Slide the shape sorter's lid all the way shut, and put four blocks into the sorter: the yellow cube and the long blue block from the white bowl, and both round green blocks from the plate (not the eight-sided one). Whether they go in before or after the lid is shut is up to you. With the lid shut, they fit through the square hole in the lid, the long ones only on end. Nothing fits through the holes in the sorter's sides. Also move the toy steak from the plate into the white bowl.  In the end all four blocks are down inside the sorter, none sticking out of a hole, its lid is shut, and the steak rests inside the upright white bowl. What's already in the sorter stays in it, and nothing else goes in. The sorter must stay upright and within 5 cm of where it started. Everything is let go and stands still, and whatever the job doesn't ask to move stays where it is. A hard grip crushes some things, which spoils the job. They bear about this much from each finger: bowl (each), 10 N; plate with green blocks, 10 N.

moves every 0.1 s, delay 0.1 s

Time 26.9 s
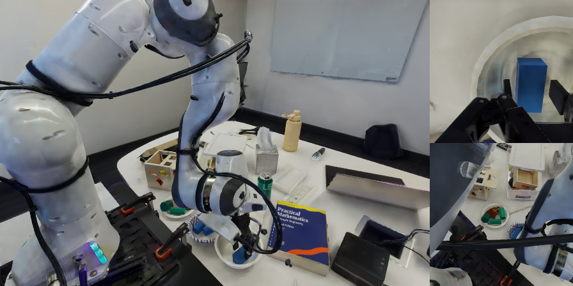C526 R518656361511599488434517574048e480492374

R500508503
R500505503
R500503503
R500502503
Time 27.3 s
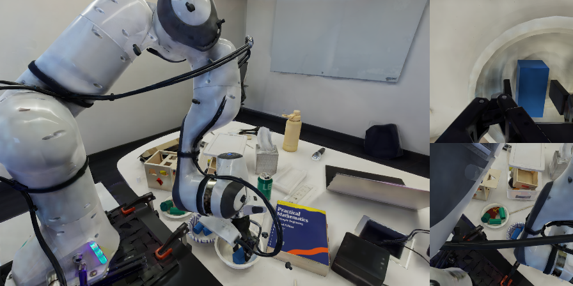C526 R518657361511599488434517573048e481494374

R500502503
R499501503
hold
hold
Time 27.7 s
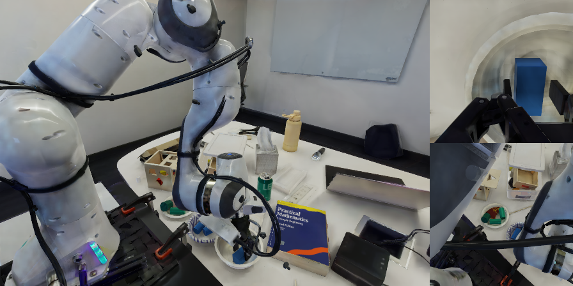C526 R518658362511599488436516575048e481494375

hold
R500500498
hold
hold
